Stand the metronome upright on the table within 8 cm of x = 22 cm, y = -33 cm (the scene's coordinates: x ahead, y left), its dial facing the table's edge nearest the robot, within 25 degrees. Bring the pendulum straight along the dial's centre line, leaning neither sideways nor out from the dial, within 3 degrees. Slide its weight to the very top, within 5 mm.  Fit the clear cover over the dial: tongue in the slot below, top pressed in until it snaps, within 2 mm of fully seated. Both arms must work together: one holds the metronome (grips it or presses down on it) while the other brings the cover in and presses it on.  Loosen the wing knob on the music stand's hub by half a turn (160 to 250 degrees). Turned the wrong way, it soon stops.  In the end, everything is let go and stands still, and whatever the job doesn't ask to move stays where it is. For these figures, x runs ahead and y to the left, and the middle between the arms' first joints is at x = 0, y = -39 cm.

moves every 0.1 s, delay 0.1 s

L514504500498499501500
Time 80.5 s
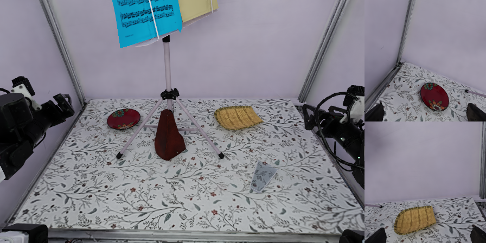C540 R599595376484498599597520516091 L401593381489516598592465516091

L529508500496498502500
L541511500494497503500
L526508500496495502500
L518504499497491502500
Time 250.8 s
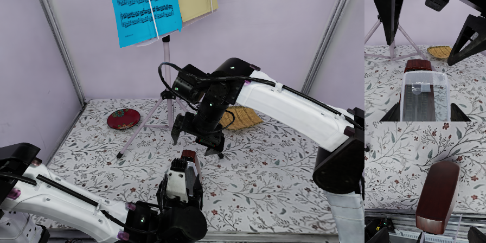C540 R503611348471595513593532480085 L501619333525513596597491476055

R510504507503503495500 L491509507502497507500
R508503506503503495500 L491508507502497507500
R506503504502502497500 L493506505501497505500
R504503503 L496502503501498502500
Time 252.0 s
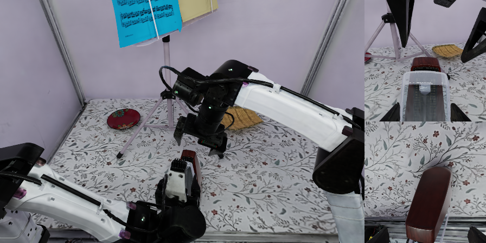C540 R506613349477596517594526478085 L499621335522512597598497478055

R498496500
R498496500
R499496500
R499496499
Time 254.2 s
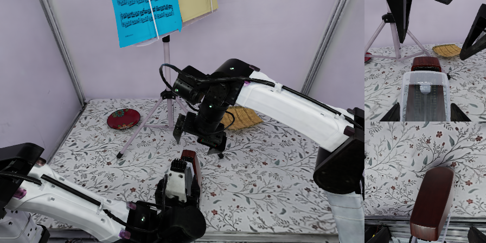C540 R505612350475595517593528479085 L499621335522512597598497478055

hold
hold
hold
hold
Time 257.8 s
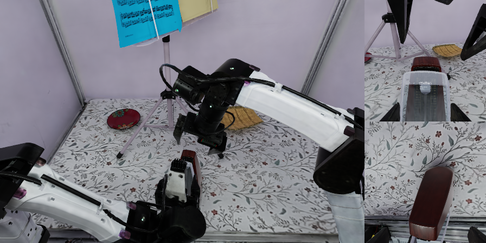C540 R506612349475595517594528479084 L499621335522512597598497478055

R496521502495500496494
R497522500495499495500
R497520499495499496492
R497515499496499497492
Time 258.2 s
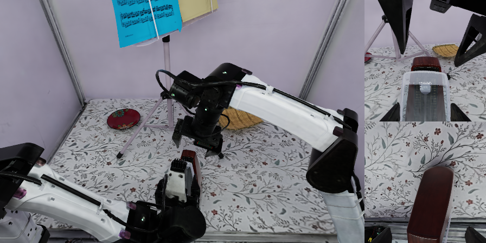C540 R504616350478597514594524478076 L499621335522512597598497478055

R497514499496499497494
R497514500496499497500
R498516500496499496500
R499516499496499496500
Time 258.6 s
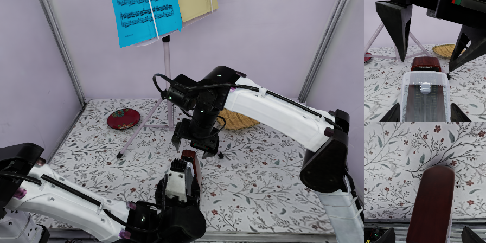C540 R503618350479597512595523478071 L499621335522512597598497478055

R500515499496499497500
R500512499496499498500
R501509499497499498500
R501509500497499498495
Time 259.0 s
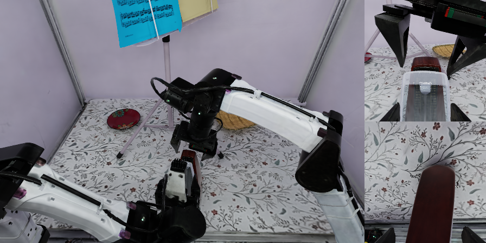C540 R503620350480597510595522478071 L499621335522512597598497478055

R501508500498500498495
R501508500498500498492
R502507500498500498492
R502507500498500498492
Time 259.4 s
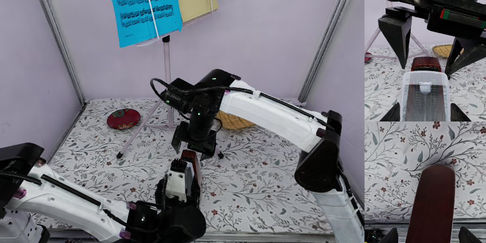C540 R503621350481598510595521477061 L499621335522512597598497478055

R502505500499500498492
R501502501499500499492
R501500501500500500492
R501499501500500500492
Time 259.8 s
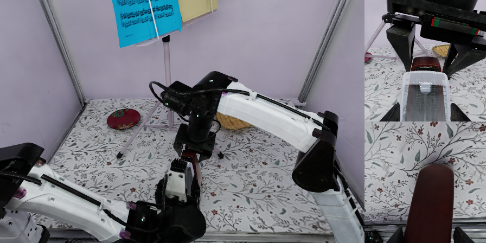C540 R503623349483598508596519477051 L499621335522512597598497478055

R501499501500500501492
R501499501500500501495
R501499501500500500495
R501499501501500500506
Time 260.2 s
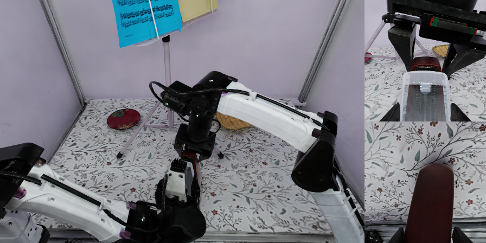C540 R503623349483598508596519477050 L499621335522512597598497478055

hold
hold
hold
hold
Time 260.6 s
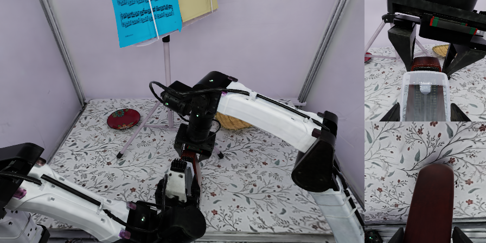C540 R503623349483598508596519477050 L499621335522512597598497478055

hold
hold
hold
hold
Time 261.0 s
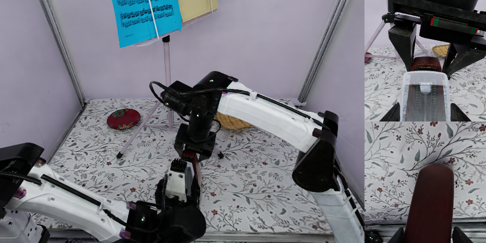C540 R503623349483598508596519477050 L499621335522512597598497478055

hold
hold
hold
hold
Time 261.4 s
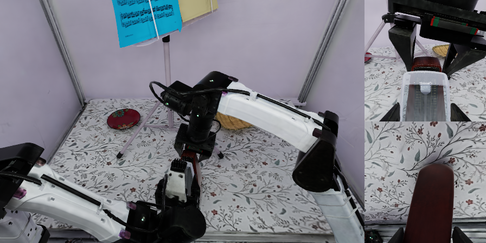C540 R503623349482598508596519477050 L499621335522512597598497478055

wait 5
L501501504
L502502508500499501500
L503504511
L502506513500498503500
L502507512500498503500
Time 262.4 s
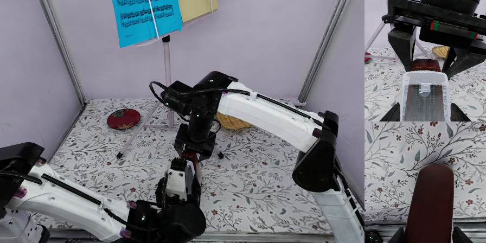C540 R503623349483598508596519477050 L499621336521512597598496479055

L502509508499499503500
L502510506
L501512505498500502500
L501515506498500503500
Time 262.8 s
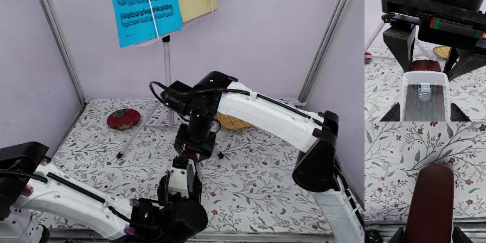C540 R503623349483598508596519477050 L500622337521513597598497479055

L500513505498500502500
L499511505
L499509505
L498508505
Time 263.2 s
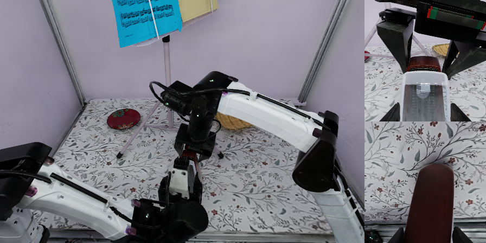C540 R503623349483598508596519477050 L500623337522514597598497479055

L498508505
L498508505
L498508504
L498506502
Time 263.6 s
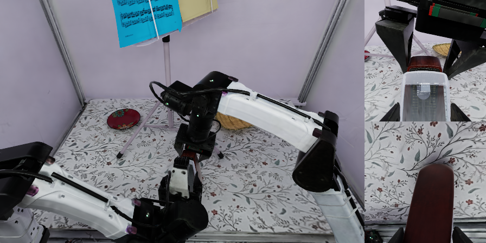C540 R503623349483598508596519477050 L500624339521514597598497479055

L499504501
L499504500
L499504500
L499504500
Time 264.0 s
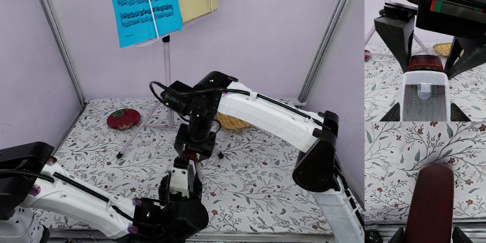C540 R503623349483598508596519477050 L500624339521514597598497480055

L499504500
L499503500
L499503500
L499503500
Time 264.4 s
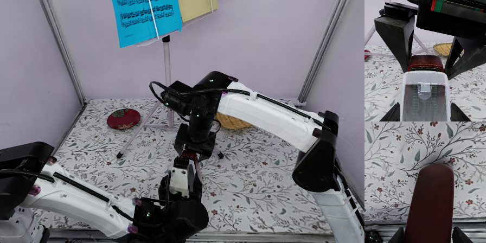C540 R503623349483598508596519477050 L500624339521514597598496480055

L499503500
L499503500
L499503500
L499503500
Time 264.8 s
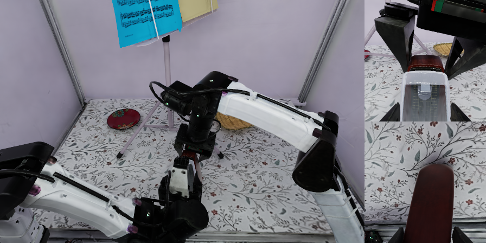C540 R503623349483598508596519477050 L500624339521514597598496480055

L499503500
L500503500
L500503500
L500502500
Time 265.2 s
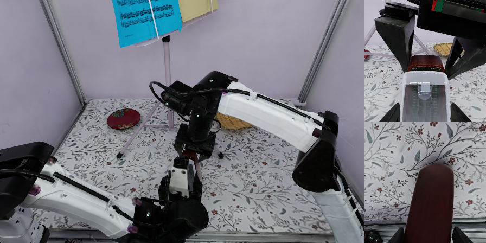C540 R503623349483598508596519477050 L500624339521514597598496480055

L500502500
L500502500
L500502500
L500502500
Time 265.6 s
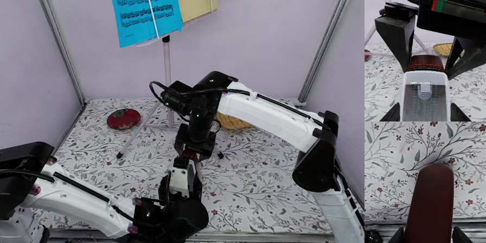C540 R503623349483598508596519477050 L500624339521514597598496480055

L500502500
L500502500
L500502500
L499502500
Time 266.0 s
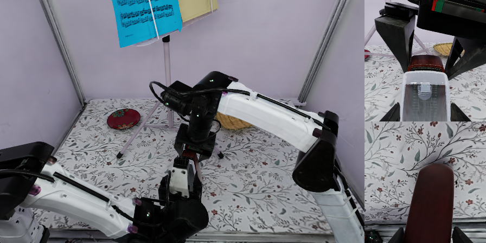C540 R503623349483598508596519477050 L500624339521514597598496480055

hold
hold
hold
hold
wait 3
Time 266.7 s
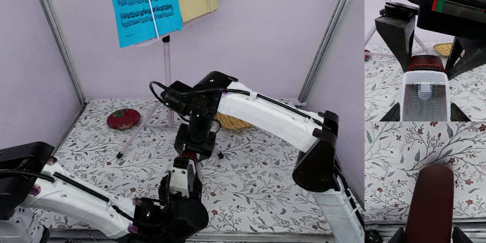C540 R503623349483598508596519477050 L500624339520514597598496480055

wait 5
L499500500501500502500
L498499500
L498498499501500503500
L498497499501500504500
L498497499501500504500
L498497499501500504500
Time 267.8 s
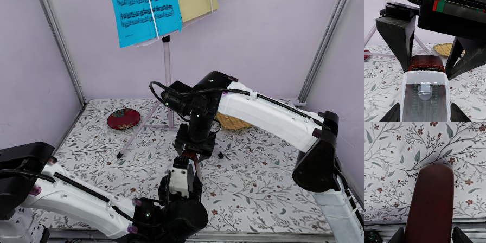C540 R503623349483598508596519477050 L500624339521514597598496480055

L498499499501500504500
L498500499501500504500
L498502499501500504500
L498503499501500504500
L498503499501500504500
L498503499501500503500
L498503499500500503500
L498503499500500504500
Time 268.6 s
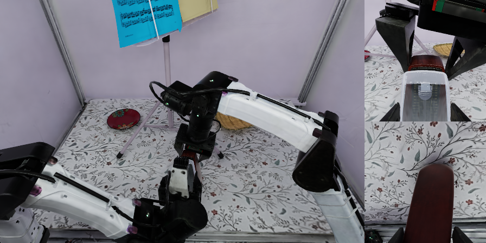C540 R503623349483598508596519477050 L500624339521514597598496480055

L498503499500500504500
L498503499500500504500
L498503499500500504500
L498503499500500504500
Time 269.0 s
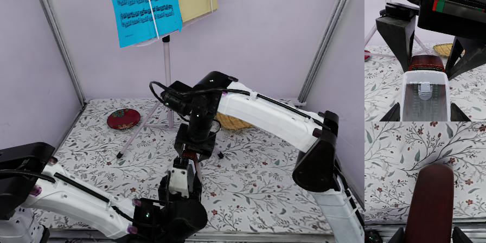C540 R503623349483598508596519477050 L500624339521513597598496480055

L498503499500500504500
L498503499500500504500
L498503499500500504500
L498503499500500504500
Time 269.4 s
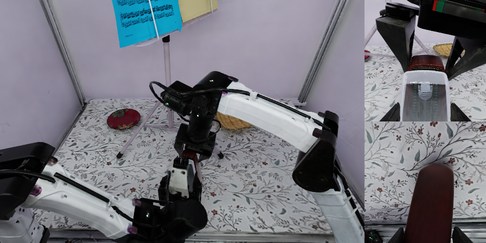C540 R503623349483598508596519477050 L500624339521513597598496480055

L498503499500500504500
L498503499500500504500
L498503499500500504500
L498503499500500504500
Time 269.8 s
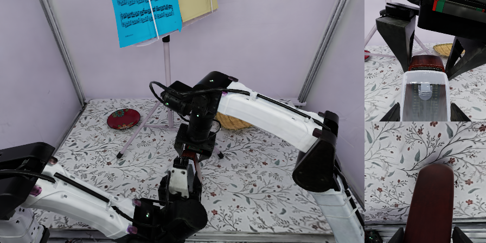C540 R503623349483598508596519477050 L500624339521513597598496480055

L498503499500500504500
L498503499500500504500
L498503499500500504500
L498503499500500504500
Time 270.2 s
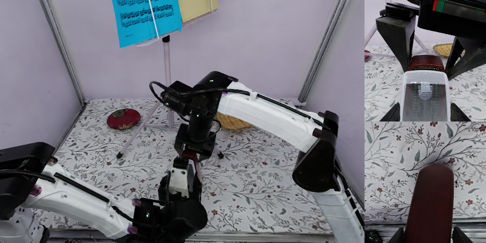C540 R503623349483598508596519477050 L500624339521513597598496480055

L498502499500500504500
L498503499500500504500
L498503499500500504500
L498503499500500504500
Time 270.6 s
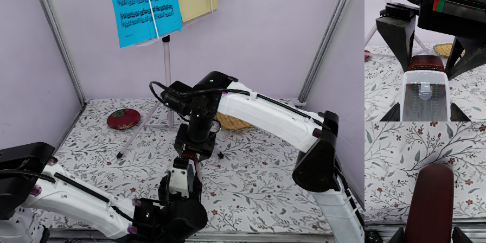C540 R503623349483598508596519477050 L500624339521513597598497480055

L498503499500500504500
L498503499500500504500
L498503499500500504500
L498503499500500504500
L498503499500500504500
L498502499500500504500
L498503499500500504500
L498503499500500504500
L498502499500500504500
L498502499500500504500
L498503499500500504500
L498503499500500504500
L498503499500500504500
L498502499500500504500
L498503499500500504500
L498503499500500504500
L498503499500500504500
L498503499500500504500
L498503499500500504500
L498502499500500504500
L498502499500500504500
L498502499500500504500
L498503499500500504500
L498502499500500504500
L498502499500500504500
L498503499500500504500
L498502499500500504500
L498502499500500504500
L498503499500500504500
L498503499500500504500
L498502499500500504500
L498503499500500504500
L498502499500500504500
L498503499500500504500
L498503499500500504500
L498502499500500504500
L498502499500500504500
L498502499500500504500
L498503499500500504500
L498503499500500504500
L498502499500500504500
L498502499500500504500
L498503499500500504500
L498503499500500504500
L498500499501500504500
L498498499501500505500
L498498499501500504500
L498498499501500504500
L498499499501500504500
L498501499501500504500
L498502499501500504500
L498503499501500504500
L498503499501500504500
L498503499501500504500
L498503499501500504500
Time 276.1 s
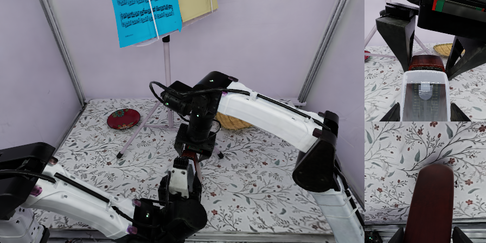C540 R503623349483598508596519477050 L500624339521513597598497480055

L498503499501500504500
L498503499501500504500
L498503499501500504500
L498503499501500504500
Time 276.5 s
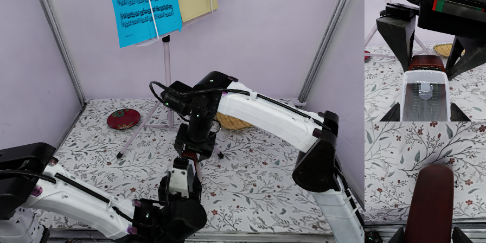C540 R503623349483598509596519477050 L500624339521513597598497480055

L498503499500500504500
L498503499500500504500
L498503499500500504500
L498503499500500504500
L498503499500500504500
L498503499500500504500
L498503499500500504500
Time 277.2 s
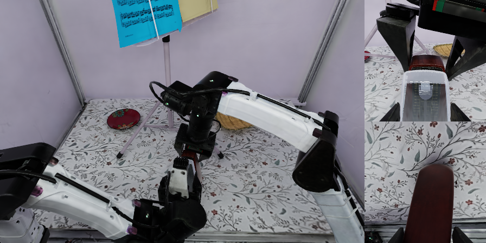C540 R503623349483598509596519477050 L500624339521513597598497480055

L498503499500500504500
L498503499500500504500
L498503499500500504500
L498503499500500504500
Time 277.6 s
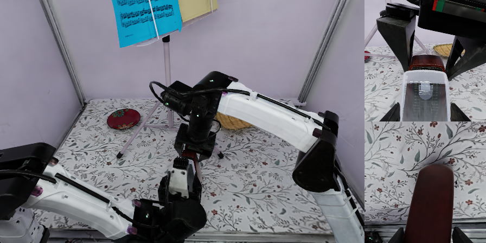C540 R503623349483598509596519477050 L500624339521513597598497480055

L498503499500500504500
L498503499500500504500
L498503499500500504500
L498503499500500504500
L498503499500500504500
L498503499500500504500
L498503499500500504500
L498503499500500504500
L498503499500500504500
L498503499500500504500
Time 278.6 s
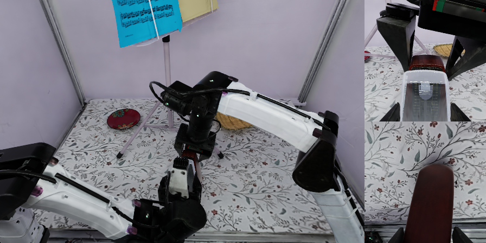C540 R503623349483598509596519477050 L500624339521513597598497480055

L498503499500500504500
L498503499500500504500
L498503499500500504500
L498503499500500504500
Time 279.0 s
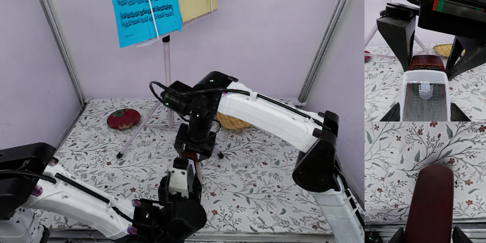C540 R503623349483598509596519477050 L500624339521513597598497480055

L498503499500500504500
L498503499500500504500
L498503499500500504500
L498503499500500504500
L498503499500500504500
L498503499500500504500
L498503499500500504500
L498503499500500504500
L498503499500500504500
L498503499500500504500
L498503499500500504500
L498503499500500504500
L498503499500500504500
L498503499500500504500
L498503499500500504500
L498503499500500504500
L498503499500500504500
L498503499500500504500
L498503499500500504500
L498503499500500504500
L498503499500500504500
L498503499500500504500
L498503499500500504500
L498503499500500504500
L498503499500500504500
L498503499500500504500
L498503499500500504500
L499503500499500504500
L499504502498499504500
L500504504497499503500
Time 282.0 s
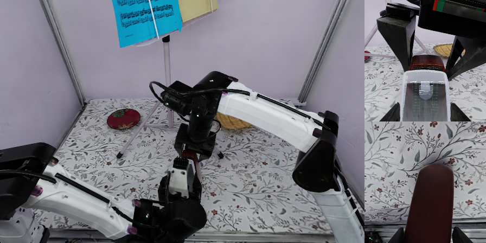C540 R503623349483598509596519477050 L500624339520513597598497480055

L500504505496499503500
L501504507497500503500
L501504508497500503500
R499500498 L502503508498500502500
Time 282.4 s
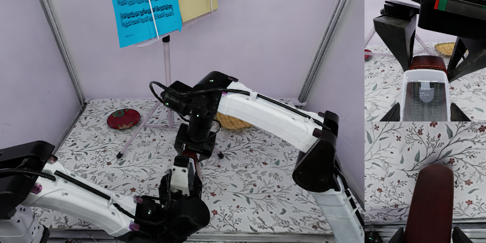C540 R503623350483598509596519477050 L500624340519515597598497481055

R499500496 L502503509498501502500
R498500494 L503503511498501502500
R497500492 L503503512497501502500
R497500489 L503503513497501502500
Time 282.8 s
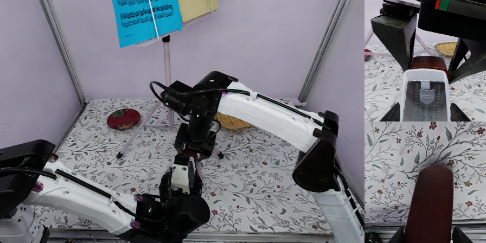C540 R504623351484598511595519477050 L500624341519516597598497481055

R496501485497499501500 L504503514497501502500
R495501483496498502500 L503503512498500502500
R495501482495498502500 L503503510498500502500
R494501481494498502500 L502503509
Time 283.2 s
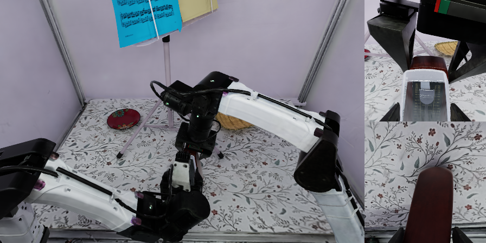C540 R504622352484598514595519476050 L501624343519516597598497481055

R494501481494497502500 L501503509
R493501480494497502500 L501503508
R493501480494497502500 L501503508
R495501482494498502500 L501503508
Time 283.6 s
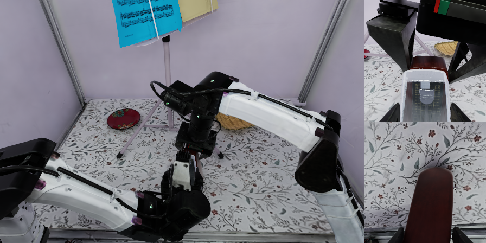C540 R504622352484598514595519476050 L501624343519517597598497481055

R495501483494498502500 L501503508
R495501484494498501500 L501503508
R495501484494498501500 L500503508
R495501485494498501500 L500503508
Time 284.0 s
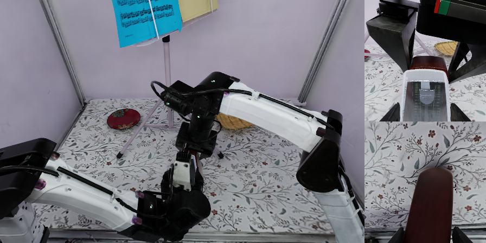C540 R504622352484598514595519476050 L501624343519517597598498481055

R495501486494498502500 L500503508
R494501486495498502500 L501503508
R495501487495498502500 L500503508
R495501487495498502500 L501503508
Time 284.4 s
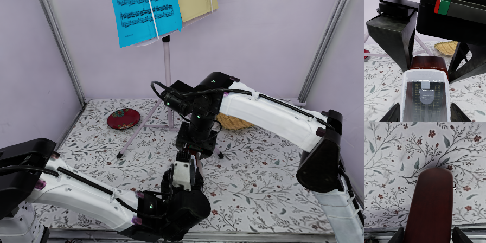C540 R504622352484598514595519476050 L501624343519517597598498481055

R495501487495498502500 L500503508
R495501487495498502500 L500503508
R495501487495498502500 L500503508
R495501487495498502500 L500503508
